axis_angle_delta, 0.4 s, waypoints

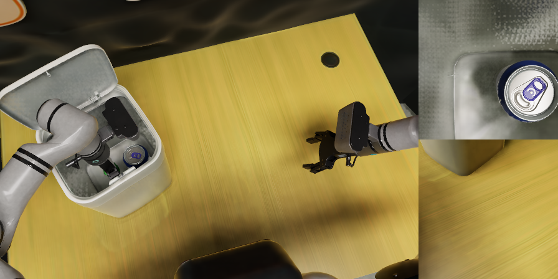R 297 -293 173, 23 44 -87, 89 -46 0, 63. L 395 191 131, 2 1 -100, -94 -34 -3, 33. Camera 114 11 977, 33 -8 -94, -25 -97 0

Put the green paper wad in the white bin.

right position: 0.0 0.0 0.0; rotation: 0.11 0.12 0.99 0.1; gripper: 6.4
left position: -0.1 0.0 -5.6; rotation: -0.30 0.95 -0.09 1.4; gripper: 1.6
